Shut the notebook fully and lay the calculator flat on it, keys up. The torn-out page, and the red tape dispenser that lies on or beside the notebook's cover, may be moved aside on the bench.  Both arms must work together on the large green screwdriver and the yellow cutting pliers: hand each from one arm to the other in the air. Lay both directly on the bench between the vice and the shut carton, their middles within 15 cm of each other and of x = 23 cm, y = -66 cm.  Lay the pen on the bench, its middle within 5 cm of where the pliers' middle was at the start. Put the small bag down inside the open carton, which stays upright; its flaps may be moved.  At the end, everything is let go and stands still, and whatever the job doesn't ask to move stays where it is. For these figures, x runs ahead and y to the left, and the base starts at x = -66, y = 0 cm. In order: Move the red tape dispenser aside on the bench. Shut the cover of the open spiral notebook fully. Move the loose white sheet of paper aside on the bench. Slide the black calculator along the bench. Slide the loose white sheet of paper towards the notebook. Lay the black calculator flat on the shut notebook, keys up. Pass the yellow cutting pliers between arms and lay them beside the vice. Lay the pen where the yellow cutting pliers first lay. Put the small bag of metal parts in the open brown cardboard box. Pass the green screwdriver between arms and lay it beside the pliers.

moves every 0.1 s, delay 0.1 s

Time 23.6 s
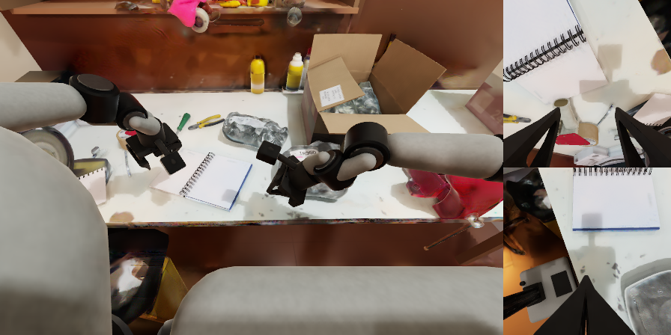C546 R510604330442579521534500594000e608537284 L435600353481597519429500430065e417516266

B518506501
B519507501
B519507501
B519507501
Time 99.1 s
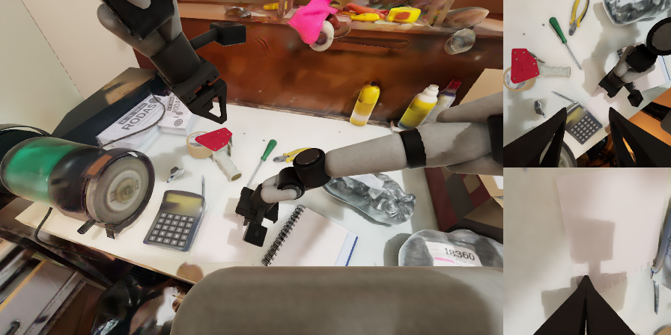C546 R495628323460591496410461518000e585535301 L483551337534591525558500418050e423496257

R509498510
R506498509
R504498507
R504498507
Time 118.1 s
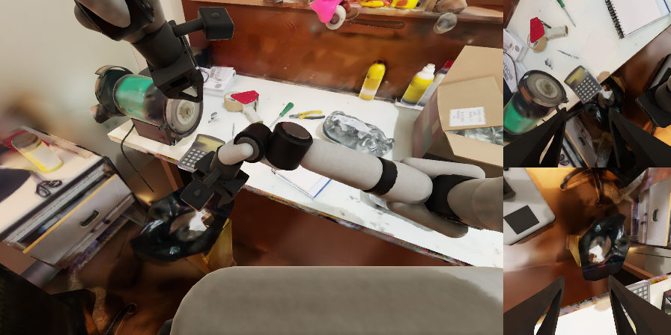C545 R479599322460592496419467548051e585566298 L473545350519583553538544418050e424497250

R531500509496513499500e526479492 L487499510508504506500
R535497509497515498500 L487499511510505507500
R530497506497513499500 L488500509508504506500
R530497509497513500500 L488501509509503506500
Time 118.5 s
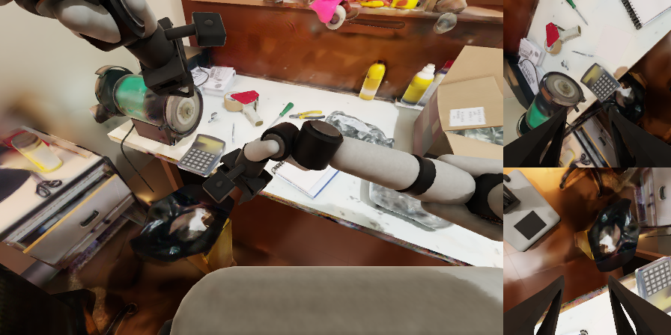C545 R491599325461592498428471563051e596561294 L469545354515577562528556422050e423498247

R533497508496514501500e525480486 L488501511511504507500
R532498507496513500500e523476487 L489504509509504507500
R534496510497513499500 L488505509509504506500
R535493511497514500500 L487507510509504507500
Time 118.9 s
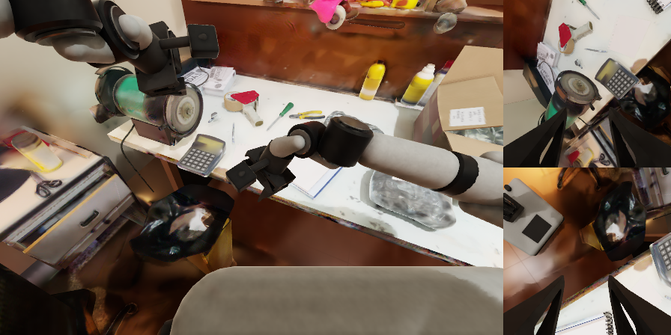C545 R503598327461592500440475576051e604555289 L465545358512569571518569430050e422499245

R534494510497514501500 L485510509508503506500
R534498508496514500500e520474483 L485519509507502505500
R533496507496513501500e518469483 L481527510506501505500
R537492511498514500500 L479535510504501505500
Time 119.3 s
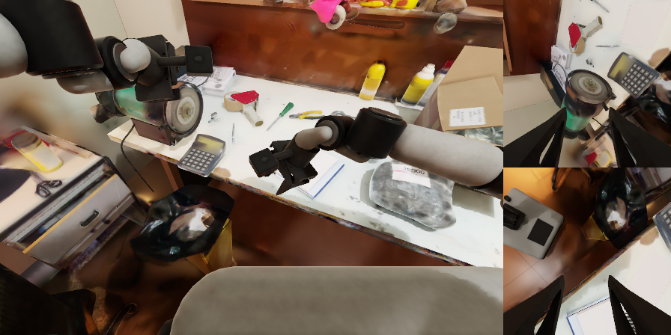C545 R516596330460591502455478587051e612549282 L460550362510562578508578437050e421501246

R537491511498514500500 L483534508504501505500
R534493507496514500500 L487535505504501505500
R534494508496514500500e510465483 L491537503504502504500
R522496505498509500500e504467489 L495524502503501502500
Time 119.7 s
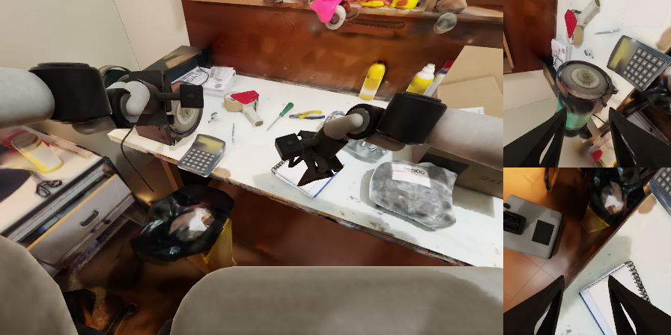C545 R529592334459591505471482594051e618540276 L453563364507557582502582442050e420505249

R525493508499509499500 L494524501502501503500
R530490509498512500500 L494527503504502504500
R536490510497514500500 L492538502503501504500
R538489510497515500511e502465479 L496541500
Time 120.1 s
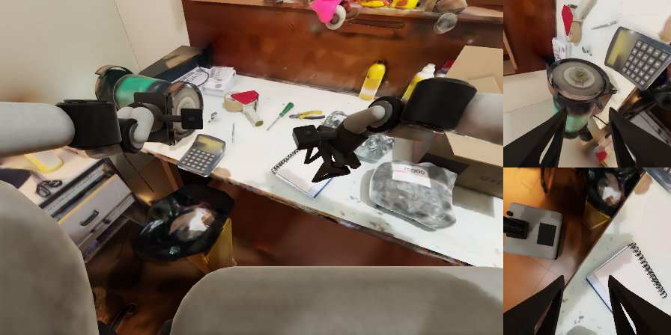C545 R538589335460591507484485598051e620529270 L450574365505553584497584447050e419509254

R539488509497515501511e499464478 L500536501
R535485510499514500506 L499531500
R534484510499514500500 L499532499
R536485507497515501500 L500534500
